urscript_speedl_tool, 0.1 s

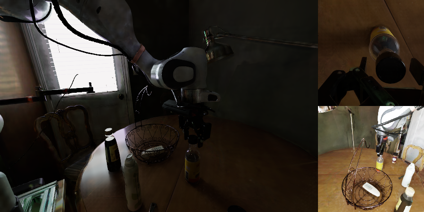R 122 285 459, 0 100 0, -55 0 84, 69. Camera 466, -1 27 96, 100 5 0

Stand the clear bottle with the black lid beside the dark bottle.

speedl(in_tool([0.000, 0.000, 0.000, 0.00, 0.00, 0.00]), a=5)
rq_move(58)
